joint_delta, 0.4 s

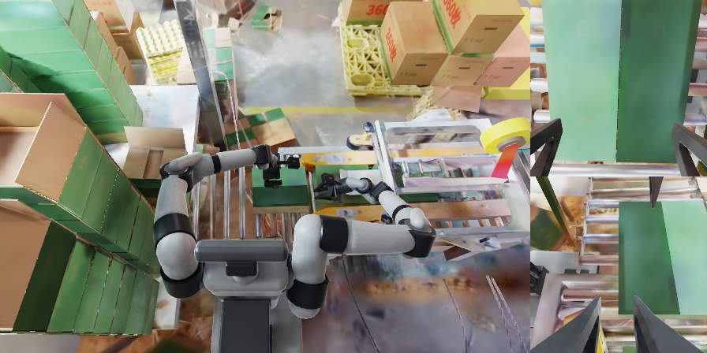R joints -40 80 -65 -93 35 -32 -61, 344 -238 172, -4 81 -59, 100 6 2, 26. L joints -66 10 -78 -84 32 56 -35, 429 -81 150, 2 -22 -97, -100 -6 -1, 89. Camera -151 -49 1250, 47 1 -88, 1 -100 0

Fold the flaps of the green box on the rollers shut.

R500500500500500500500501 L488507508491508505493501
